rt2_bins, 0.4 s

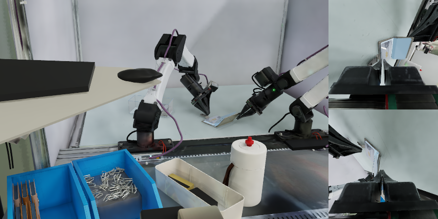R 156 -111 44, 45 53 -72, -47 -54 -69, 0. L 262 -2 32, -46 -59 -67, -60 -35 72, 2. Camera -1033 393 534, 93 -14 -35, -15 -99 0

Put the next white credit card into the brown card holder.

0 128 128 128 128 128 128 255 129 128 128 128 128 128 251
